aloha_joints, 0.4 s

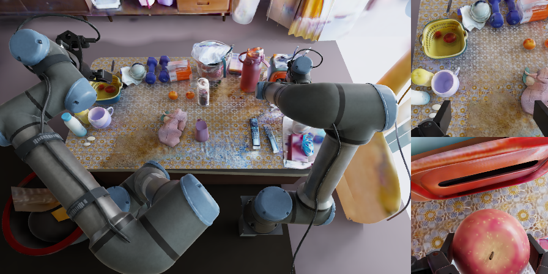R joints -93 -113 -112 -24 84 13, 621 -474 71, 35 -12 -93, -31 -95 1, 76. L joints -45 -53 -111 -84 70 41, 375 337 418, 49 0 -87, -2 -100 -2, 88. Camera -183 -45 1019, 49 0 -87, 0 -100 0
[-0.792, -0.929, -1.932, -1.467, 1.224, 0.719, 1.00, -1.624, -1.964, -1.949, -0.427, 1.472, 0.225, 0.87]

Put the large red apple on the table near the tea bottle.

[-0.792, -0.929, -1.932, -1.467, 1.224, 0.719, 1.00, -1.535, -1.789, -2.040, -0.517, 1.440, 0.310, 0.41]
